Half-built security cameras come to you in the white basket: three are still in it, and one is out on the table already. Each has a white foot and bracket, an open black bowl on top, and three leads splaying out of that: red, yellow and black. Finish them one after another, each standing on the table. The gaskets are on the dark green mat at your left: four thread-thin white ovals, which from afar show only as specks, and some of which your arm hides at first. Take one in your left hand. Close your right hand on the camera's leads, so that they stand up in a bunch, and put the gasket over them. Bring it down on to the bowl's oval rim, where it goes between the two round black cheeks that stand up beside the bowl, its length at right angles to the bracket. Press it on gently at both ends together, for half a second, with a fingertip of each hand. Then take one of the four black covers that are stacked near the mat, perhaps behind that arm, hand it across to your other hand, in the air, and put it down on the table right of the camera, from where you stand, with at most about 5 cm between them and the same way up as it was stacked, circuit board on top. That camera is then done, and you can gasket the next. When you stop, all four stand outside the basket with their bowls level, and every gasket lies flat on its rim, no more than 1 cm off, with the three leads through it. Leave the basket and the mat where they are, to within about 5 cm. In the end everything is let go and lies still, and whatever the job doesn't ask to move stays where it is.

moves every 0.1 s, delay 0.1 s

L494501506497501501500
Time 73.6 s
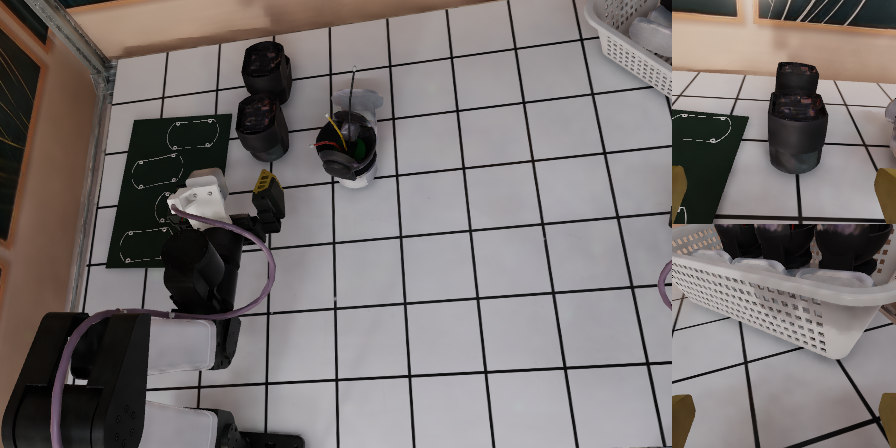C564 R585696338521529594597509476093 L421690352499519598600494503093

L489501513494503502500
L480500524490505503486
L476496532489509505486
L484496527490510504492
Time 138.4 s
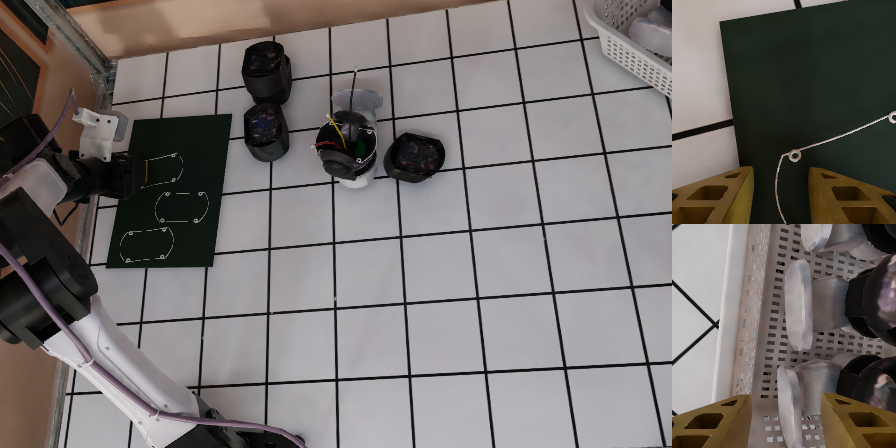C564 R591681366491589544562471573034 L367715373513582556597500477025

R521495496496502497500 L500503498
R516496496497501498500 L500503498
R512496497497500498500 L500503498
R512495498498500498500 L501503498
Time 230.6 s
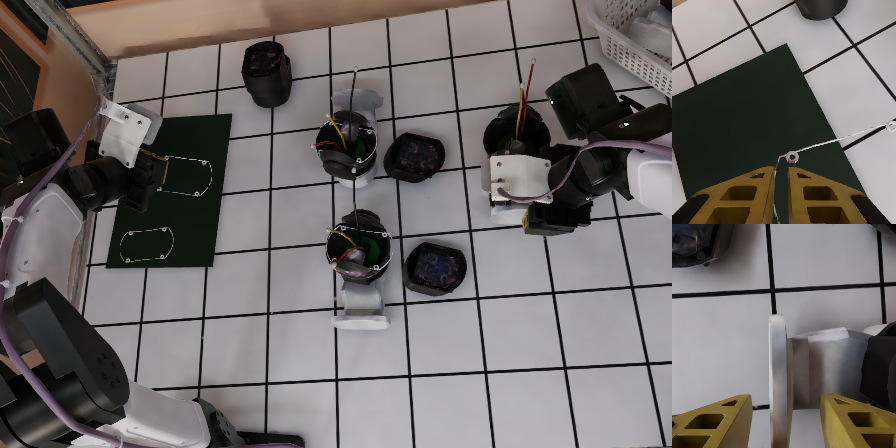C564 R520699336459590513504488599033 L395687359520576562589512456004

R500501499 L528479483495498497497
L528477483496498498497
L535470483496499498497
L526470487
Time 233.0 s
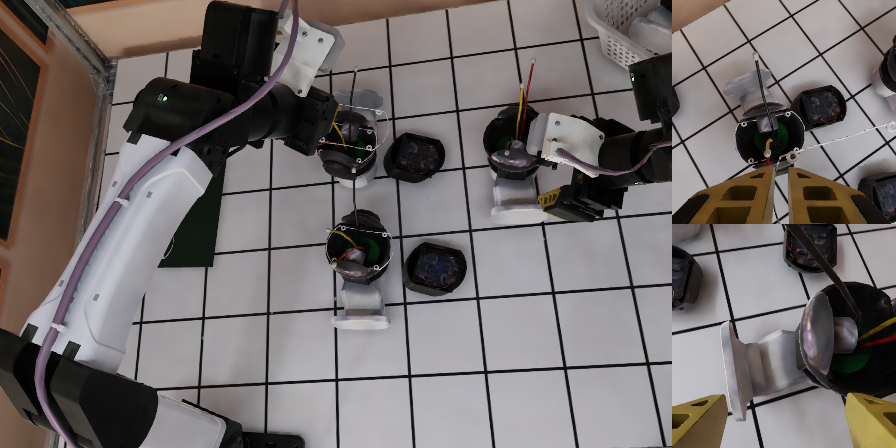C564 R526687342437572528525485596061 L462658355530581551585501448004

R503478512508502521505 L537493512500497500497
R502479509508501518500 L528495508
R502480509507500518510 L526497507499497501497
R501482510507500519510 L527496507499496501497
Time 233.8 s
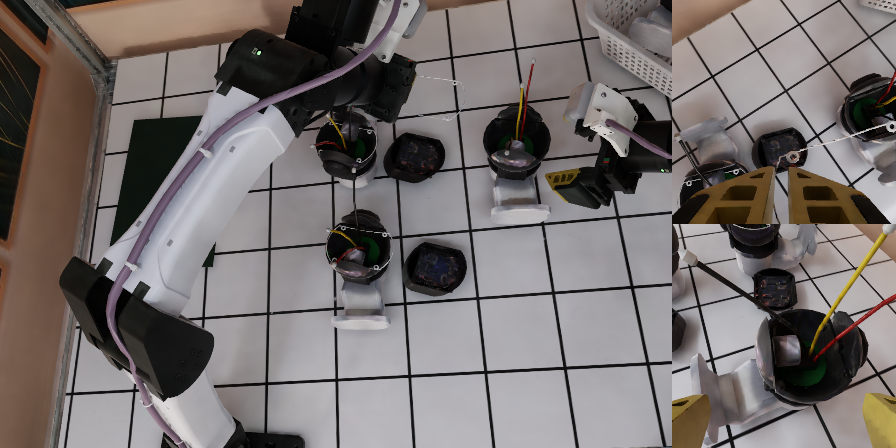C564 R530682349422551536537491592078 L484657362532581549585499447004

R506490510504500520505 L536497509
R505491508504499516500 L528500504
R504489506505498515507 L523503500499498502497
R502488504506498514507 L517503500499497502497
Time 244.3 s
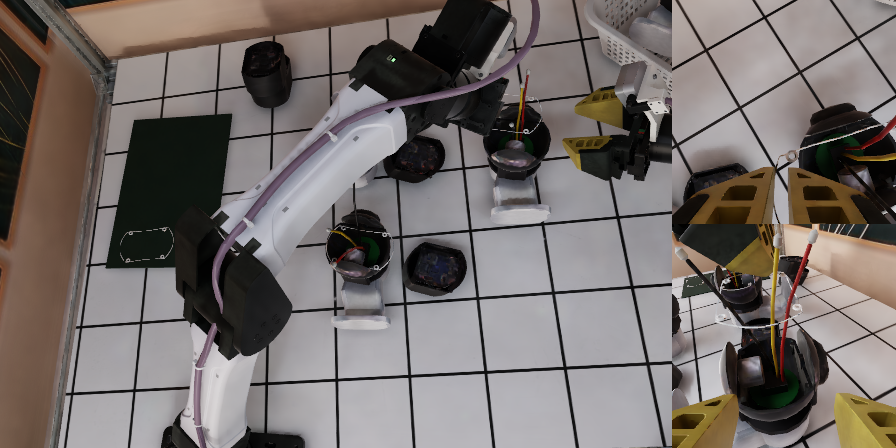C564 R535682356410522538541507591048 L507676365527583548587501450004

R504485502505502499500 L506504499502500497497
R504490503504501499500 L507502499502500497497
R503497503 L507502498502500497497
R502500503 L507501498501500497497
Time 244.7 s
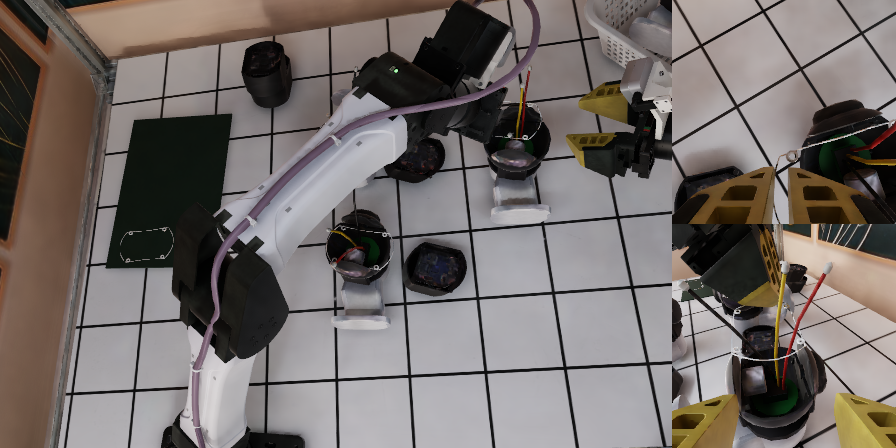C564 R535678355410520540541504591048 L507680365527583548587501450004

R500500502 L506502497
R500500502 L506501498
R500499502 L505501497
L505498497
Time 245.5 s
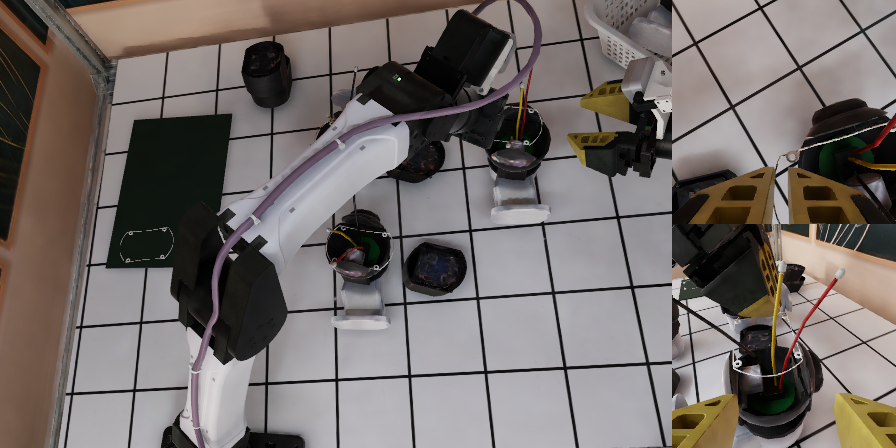C564 R536678356411520540542503591048 L507683365528583549587500451004

L504495497
L503496499
L501498500
hold
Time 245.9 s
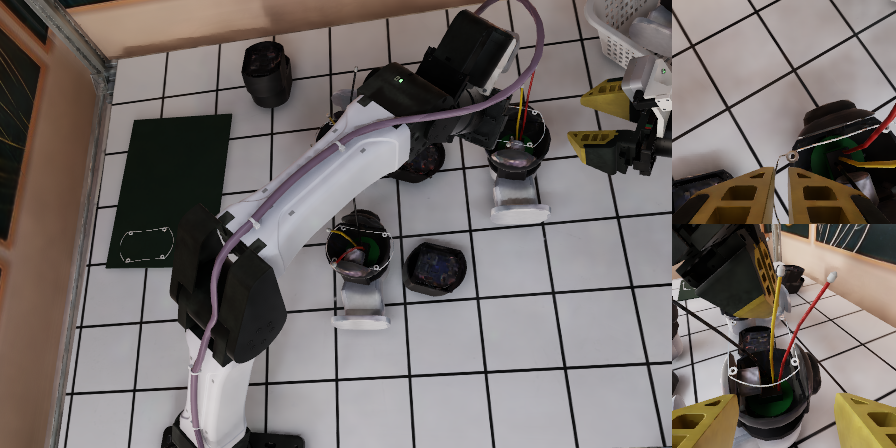C564 R536678356411520540542502591048 L508682365529582549587499451004

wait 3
L501505500
L501509501
L501515501
L501518500
L501515500
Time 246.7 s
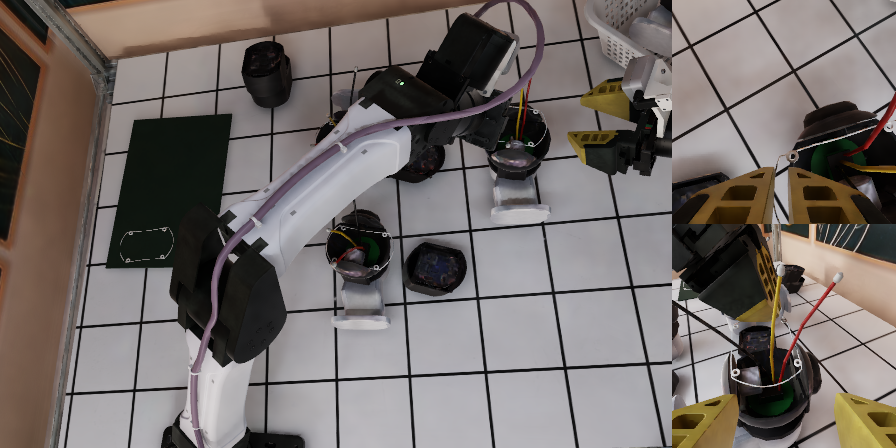C564 R536678356411520540542502591048 L509683365529582550587499451004

L502514500
L503513500
L503514499
L503512499
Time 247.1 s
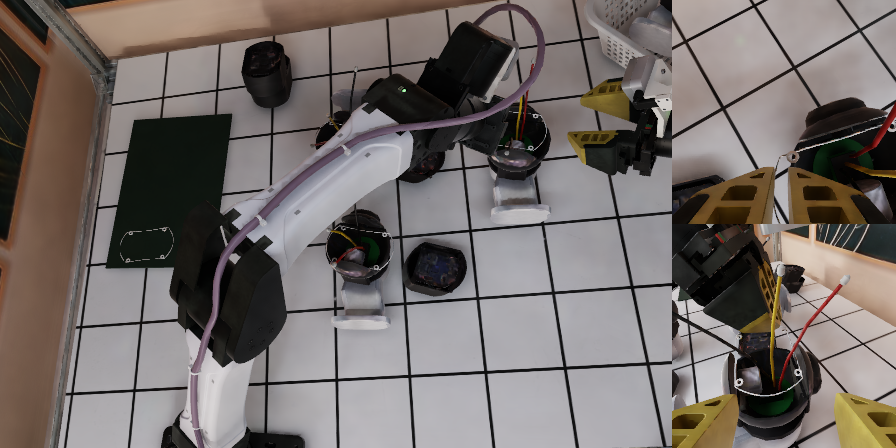C564 R536678356411520540542502591048 L509686365529582550587499451004

L504512499
L505513499
L506516498
L504516498
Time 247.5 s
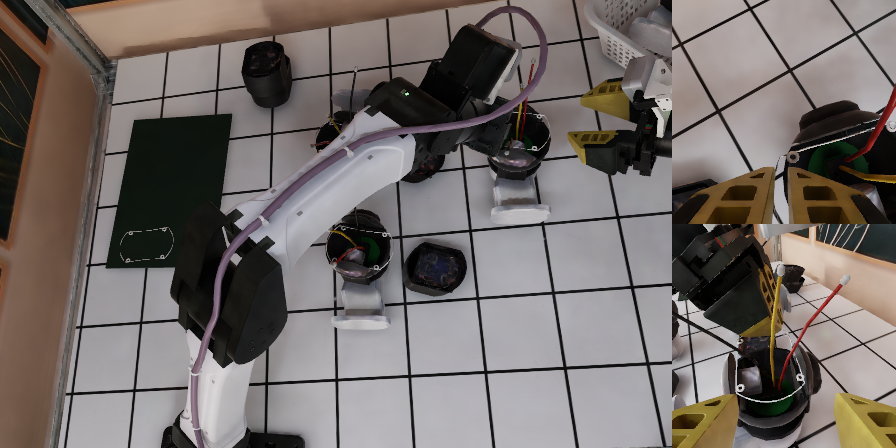C564 R536678356411520540542502591048 L510686365531581551587498450004

L502517499
L500517500498499503497
L499518500498499503497
L499518500498499503497
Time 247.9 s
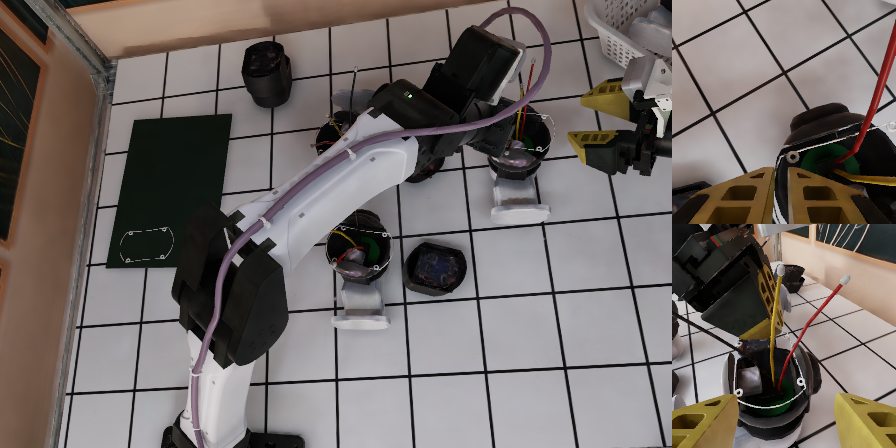C564 R536678356411520540542502591048 L511686364532580551587498450004

L499518500498499503497
L499517500498499503497
L499516500498500503497
L499514500498500503497
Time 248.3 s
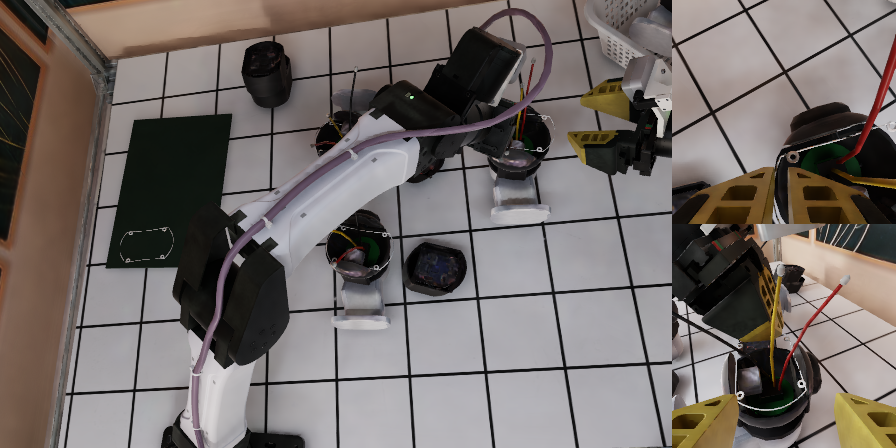C564 R536678356411520540542502591048 L511687364531580551587498451004

L499510500
L499504500
hold
hold
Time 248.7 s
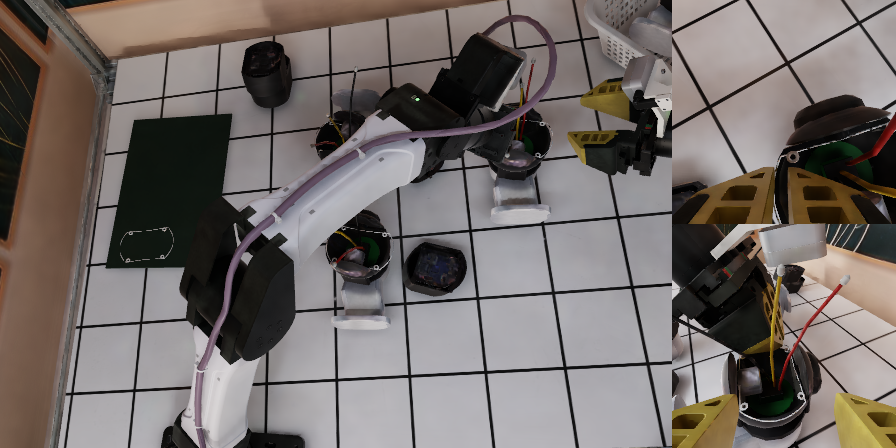C564 R536678356411520540542502591048 L511690364529582550587499451004

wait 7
R498502500499500497493 L499500499
R495504501498500493493 L498502499
R493506501498500489484 L498502499
R490508500497500486488 L499502499
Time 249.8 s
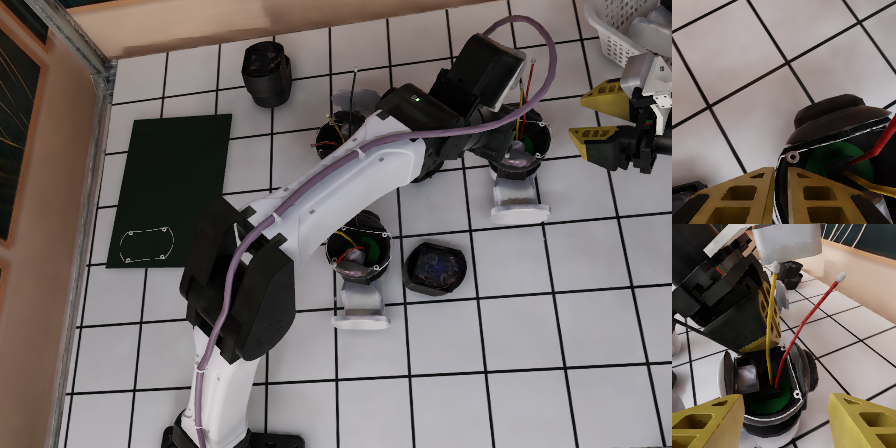C564 R536678357412523541542502591039 L511691364529582549587499451004

R487510497496499483480 L500499500501500499514
R487510497496499481486 L500498501501500499510
R489509496496499481484 L500491501502500498507
R491509495496499482491 L501485501503500497500
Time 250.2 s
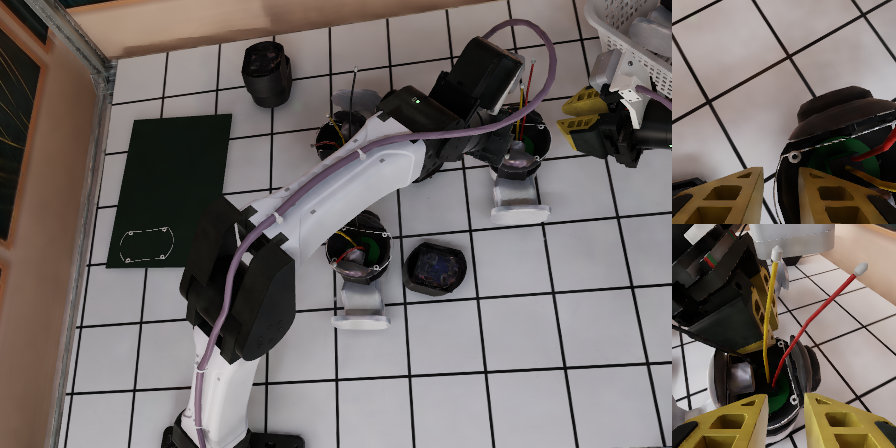C564 R531680358416538539541498591015 L510692364528583549587499451014

R495508494497499487500 L501485501503500497500
R498507494497499490494 L501481501503500497500
R499505495498499493494 L501478501504500496500
R498503496499499494500 L500475501504500496500
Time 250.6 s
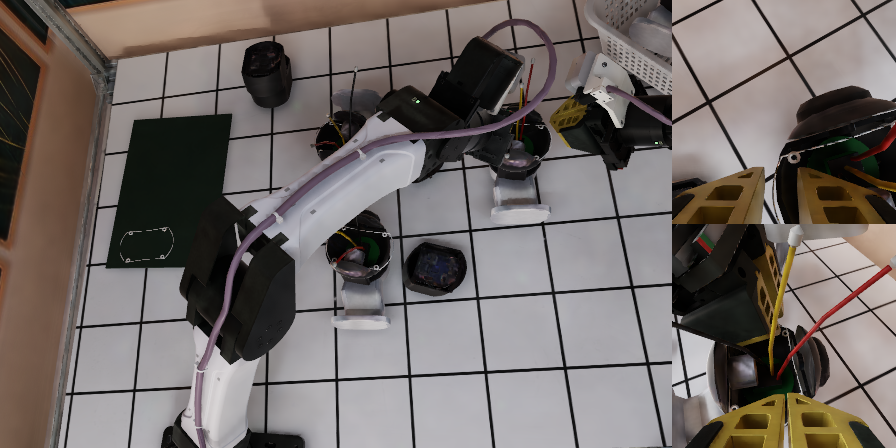C564 R530682358421549537540496591000 L510692364528583549587499451014

R496502497499499495500 L500473501505500495500
R495502497499499495500 L501470501505500495500
R496501497500499496500 L500468501505500495500
R497501498500499497500 L501469501505500495500
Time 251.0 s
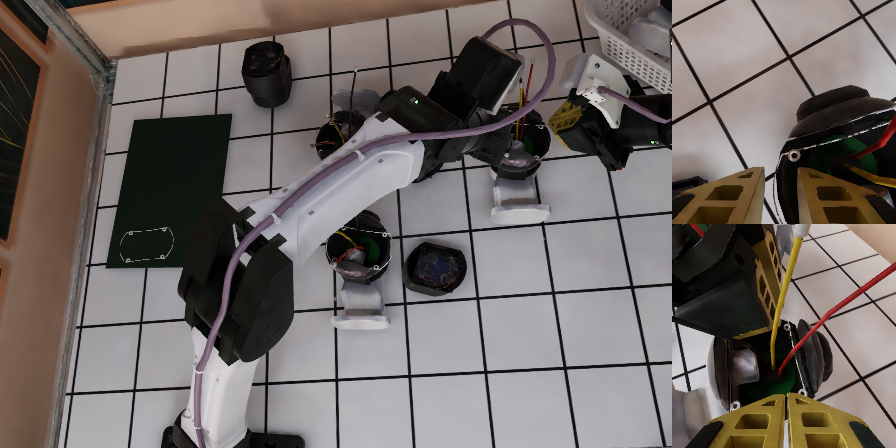C564 R529683358424553536540495591000 L510691364528582549587499451014

R498500497 L501472501505500495500
R498499498 L501473501505500495500
R497499498 L501475501504500496500
R497498498 L501476501504500496500
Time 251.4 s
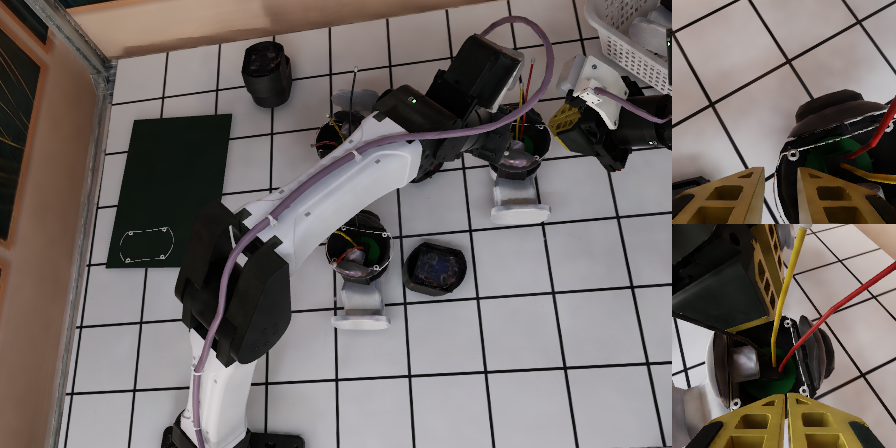C564 R529684357425555536540495591000 L510690364529582550587499451014

R497498498 L501477501504500496500
R498498499 L501478501504500496500
R499498500 L501484501503500497500
R500498500 L501494502
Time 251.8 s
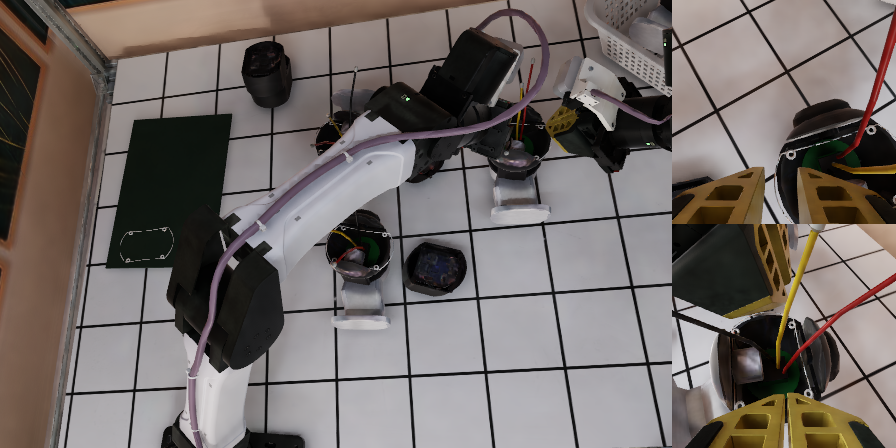C564 R528684357425555535539495592000 L510684364531579552587498451014

R500498500 L501503501
R500498500 L500505501
R500498500 L500505501
L500505501
L500505501
L500505501
L500505500
L500505500
L500505500
L500505500
R499501498 L498510499498500502486
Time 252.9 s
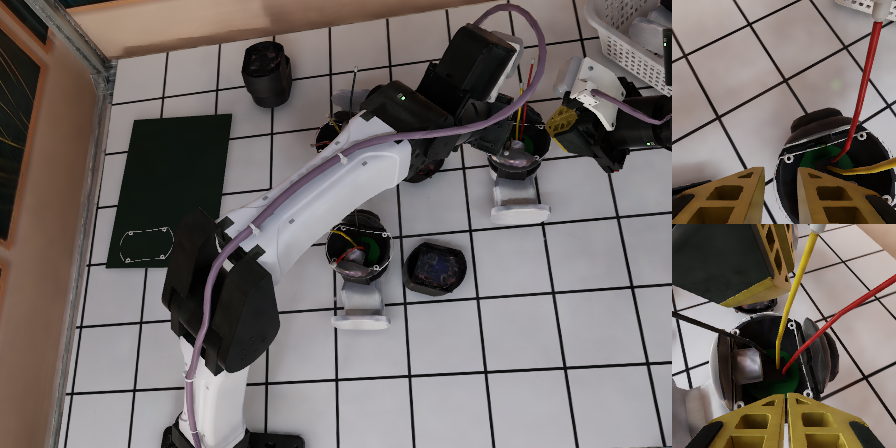C564 R528684357425555535539495592000 L511682364533578554587497451014

R498504497499500500500 L497515497497500503486
R498509497498500500500 L497521497496500504500
R498513497496500500500 L497527497496500504500
R499517498495500500500 L498527498496500504500
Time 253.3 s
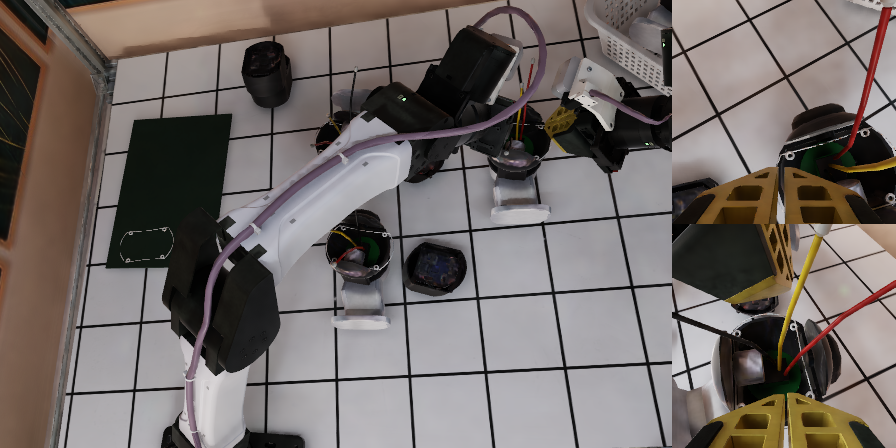C564 R528684357424555535539495592000 L510684364532579553587498451000

R500520498494501500500 L498525498496500504500
R500523498494501500500 L500519500497500503500
R500525498493501500500 L500516500497500503500
R500526498493500499500 L500515500498500503500
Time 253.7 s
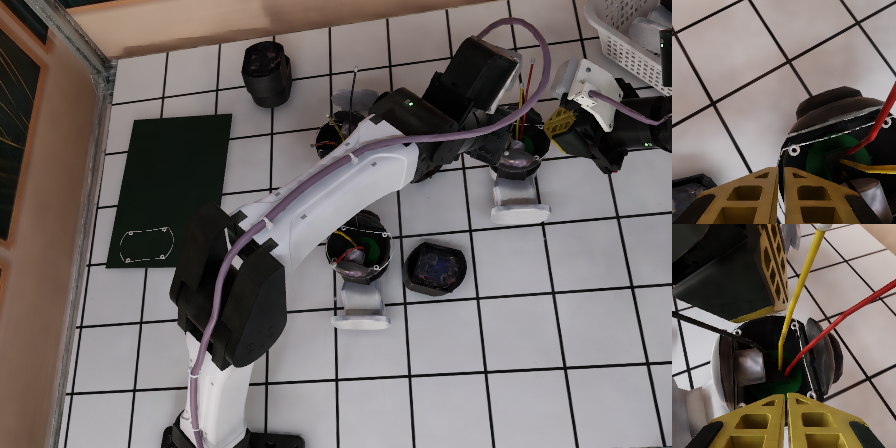C564 R528685357424556535539495592000 L510690363529581550587499451000

R500526498493500499500 L500514500498500502500
R500525498493500499500 L500512500498500502500
R500523498494501500500 L500513499498500502500
R500519498495501500500 L499513499498500502500
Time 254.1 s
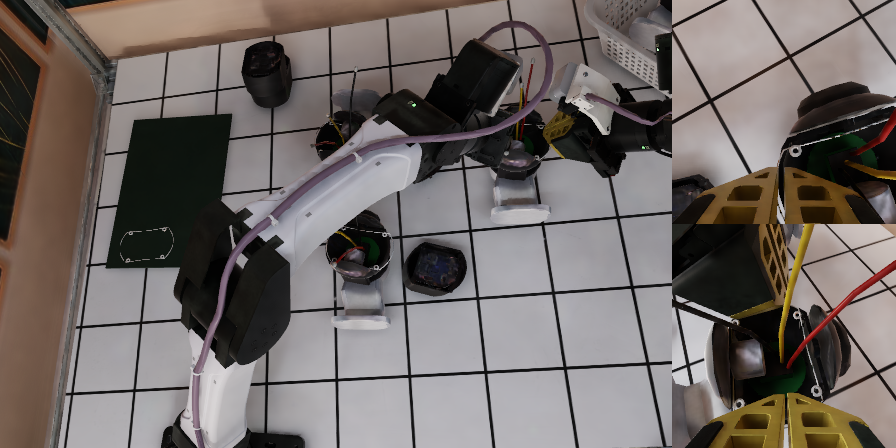C564 R528688357425557533539498592000 L510691363529582550587499451000

R500517498496501500500 L499513499498500503500
R500517498496500500500 L499513499497500503500
R500516498496500500500 L499513498497500503500
R500516498496500500500 L499512498497500502500
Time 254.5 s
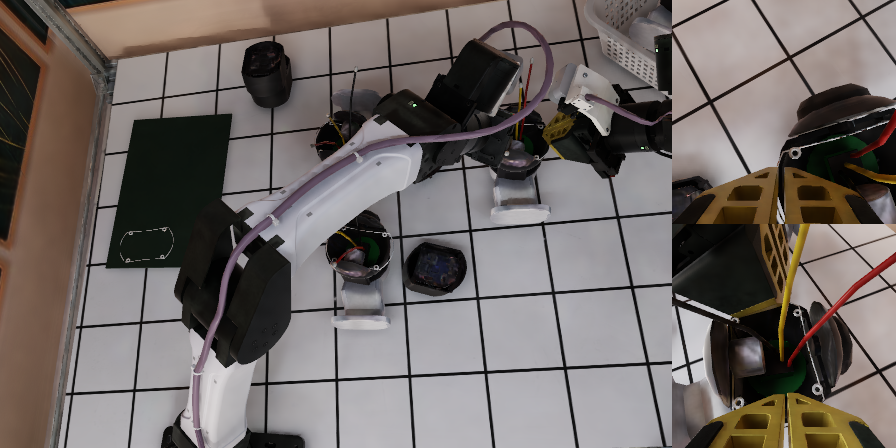C564 R528688357425557533539499592000 L510692364529582550587499451000

R500516498496501500500 L499511498498500502500
R500514498496501500500 L499510498498500502500
R500512498497500500500 L499509498498500502500
R500497497501501500500 L499492498500500500500
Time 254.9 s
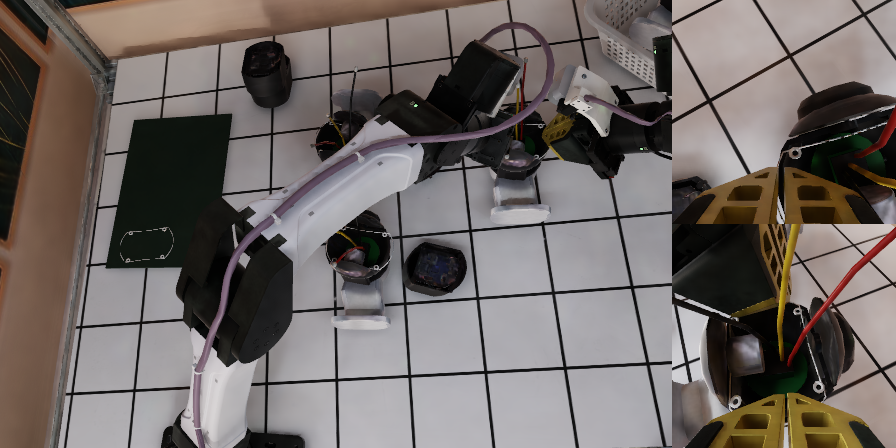C564 R528689357425557532539499592000 L510692364529582550587499451000

R500482497504501500500 L499475499503500497500
R501476496506501500500 L499470499504500496500
R501471496507501500500 L498465499505500495500
R501471496507501500500 L498465498504500496500
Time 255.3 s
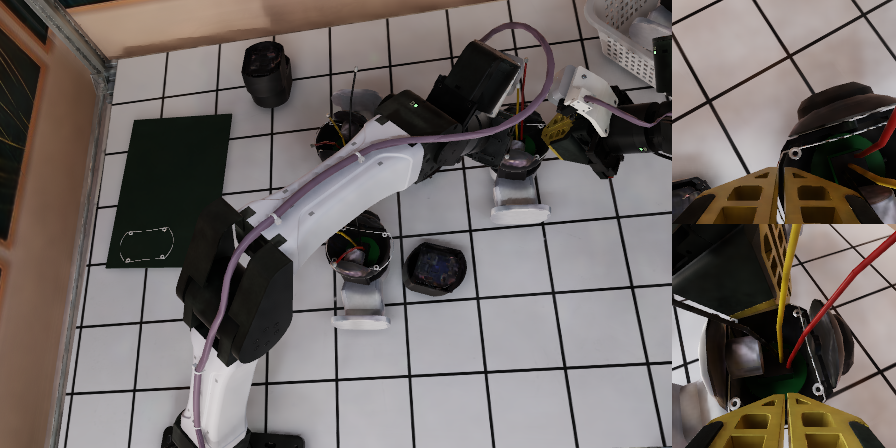C564 R528689357424557533539498592000 L510692364529582550587499451000

R500473498506500500500 L498466498504500496500
R500476498505500500500 L499466498504500496500
R500478498505500500500 L499466498504500496500
R500478498505500500500 L498466498504500496500
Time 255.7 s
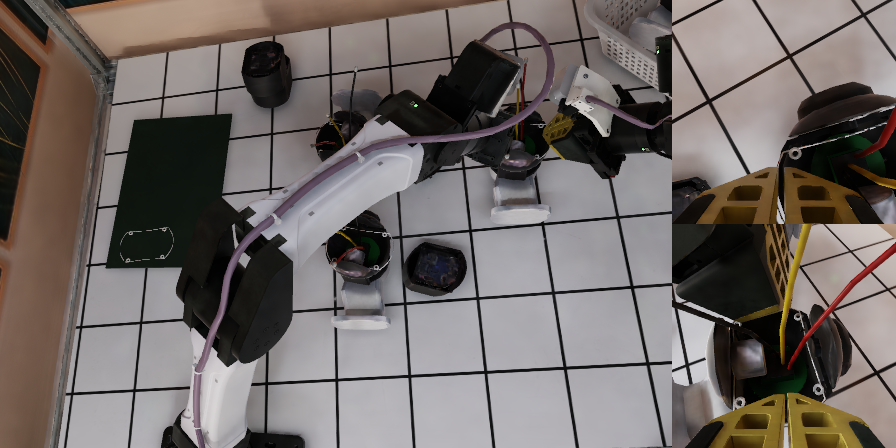C564 R528688357425556534539497592000 L510692364529582550587499451000

R500478498505500500500 L498466498504500496500
R500480498504500500500 L499467499504500496500
R500486499 L500471500504500496500
R500494500 L501480501503500497500
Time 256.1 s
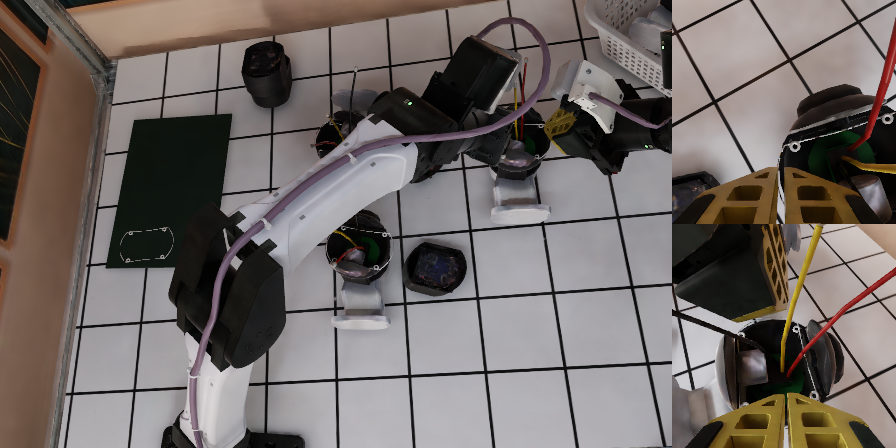C564 R528683356425555536539493592000 L510687363530581551587499451000

L501492501
hold
R500499502 L500505500
R500498502 L500505500
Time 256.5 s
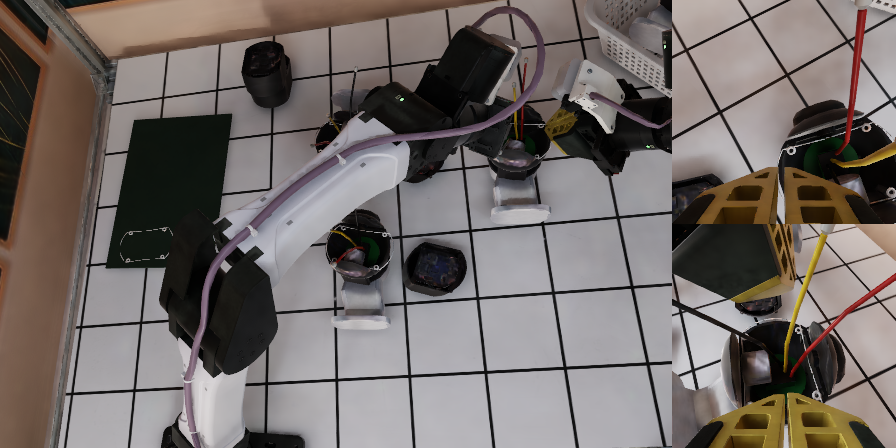C564 R528683356425555536539494592000 L510683363532579553587498451000

R500498502 L500504501
R500498502 L500504501
R500499502 L500504501
L500504501
L500504500
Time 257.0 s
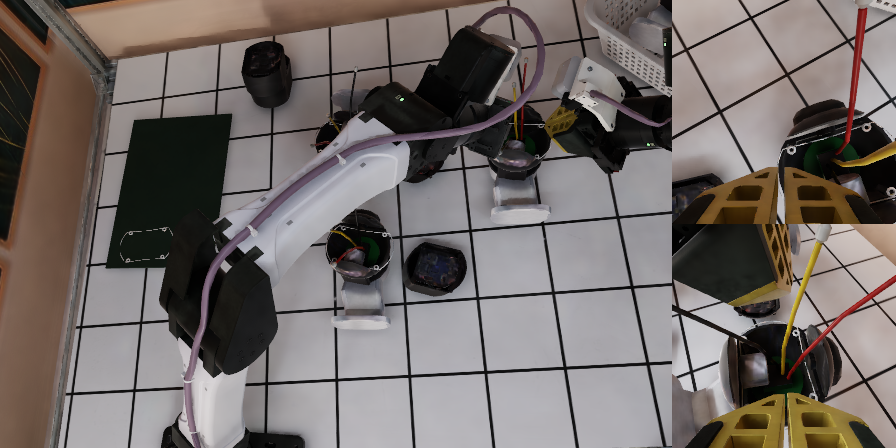C564 R528682356425555536539493592000 L510683363532579553587498451000

L500504500
L500504501
R500507501499500500500 L501507501500502500500
R500512501497500500500 L501509501500504501500
R500512501 L501512500500506501500
R500511501 L502515500499508501500
R500517501496500500500 L503520499498507502500
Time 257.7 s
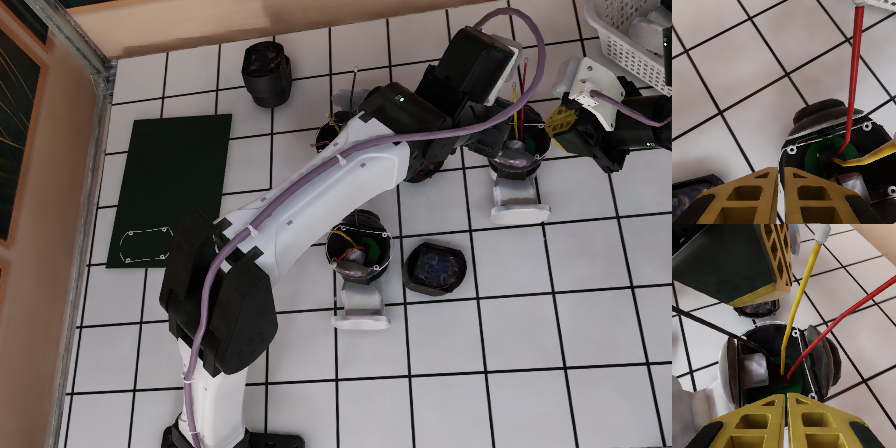C564 R528682356425555536539493592000 L510683363532579553586499449000

R500523501494500500500 L503522500498506501500
R500526501494500500500 L502525501497504502500
R500525501494500500500 L502528502497503502500
R500521501495500500500 L501528502496502502500
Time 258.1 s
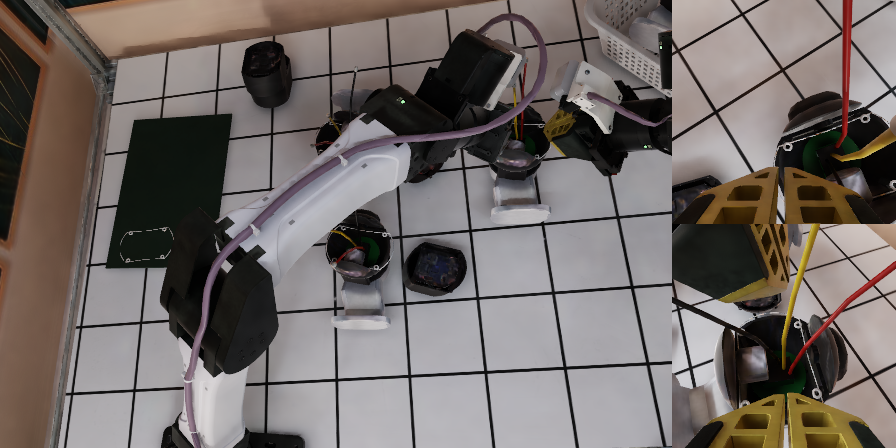C564 R528685356425556534539496592000 L510685362532580551584500446000

R500519500495500500500 L501526502497502502500
R500519500496500500500 L501523502497502501500
R500519500496500500500 L501523501497502501500
R500519500495500500500 L501523501497502501500
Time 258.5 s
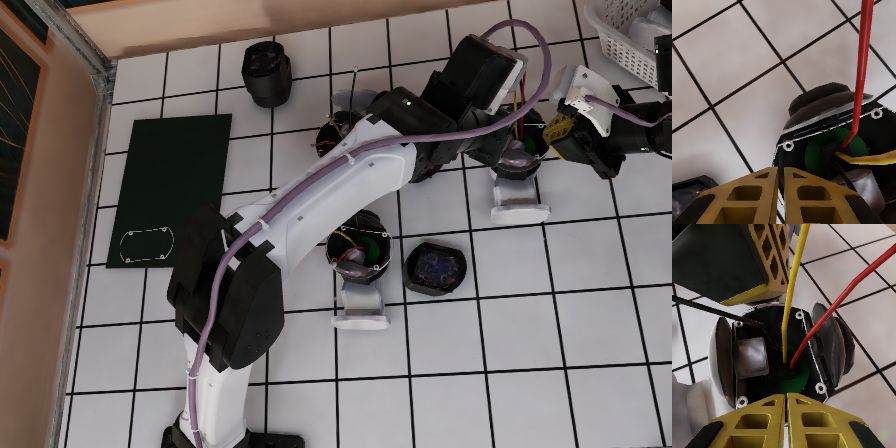C564 R528688356425557533539498592000 L510688363531581550584501446000

R500519500495500500500 L501524501497502501500
R500517500496500500500 L500522501497502501500
R500514500497500500500 L500520501497502501500
R500514500497500500500 L500518501498502501500
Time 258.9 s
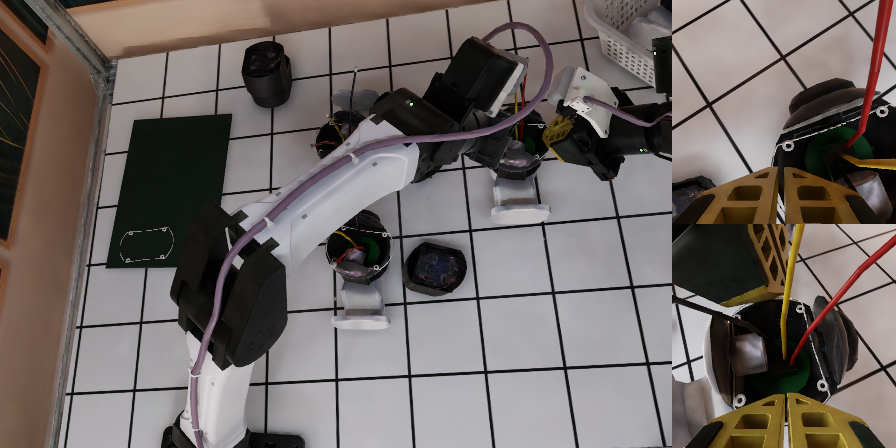C564 R528690356425558532539499592000 L510690363530582549584501446000

R500514500497500500500 L500517501
R500514499497500500500 L500517501
R500514500497500500500 L500517501
R500513500497500500500 L500516501
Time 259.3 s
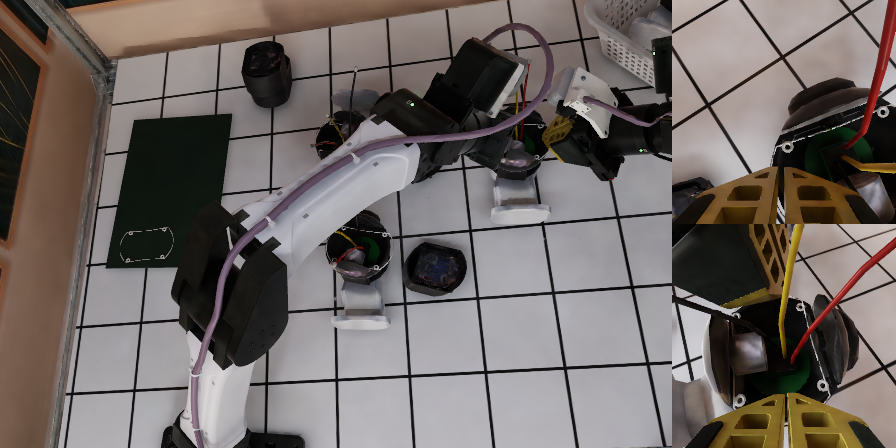C564 R528690356425558532539500592000 L511691363531582549584501446000

R500510499 L499513499
R501492499502500500500 L498498498499501499500
R501476499507500501500 L497484497501500497500
R501470499508500501500 L496478497502500497500
